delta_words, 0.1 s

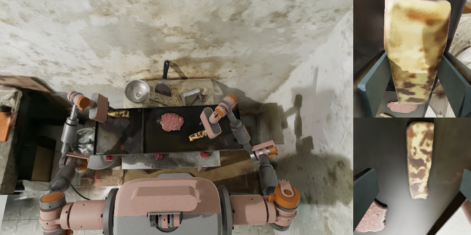R 142 1169 347, -13 99 1, 35 5 -93, 71. L -387 1172 447, 36 93 5, -2 -5 100, 40. Camera 1324, -1 94 34, 100 1 0

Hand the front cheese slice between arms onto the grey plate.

R close 1 L left 42 down 28 away 5 ccw 1 close 2
